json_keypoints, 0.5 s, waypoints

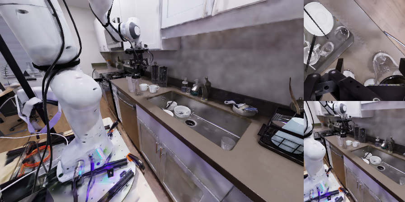R 442 307 268, 6 0 -100, -69 72 -5, 88. Camera 29 -416 412, 53 72 -45, 80 -60 -1
{"arm": {"points": [434.2, 307.2, 388.1, 479.1, 267.8, 270.9, 404.6, 345.9, 265.9]}}

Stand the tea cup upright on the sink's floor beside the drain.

{"arm": {"points": [455.4, 181.0, 332.1, 502.4, 157.4, 211.5, 413.2, 218.6, 213.2]}}
